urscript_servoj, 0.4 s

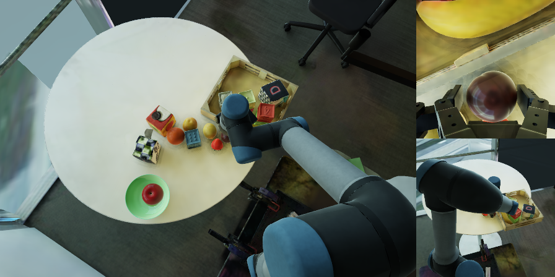R joints -225 -75 123 -139 -90 68, 430 -236 32, 0 -1 -100, -92 38 0, 60. Camera 351 57 983, 14 -24 -96, -86 -51 1
servoj([-3.9203, -1.3034, 2.1551, -2.4289, -1.5697, 1.1858])
rq_move(75)

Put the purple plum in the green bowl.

servoj([-3.9211, -1.2988, 2.1571, -2.4272, -1.5692, 1.1851])
rq_move(88)
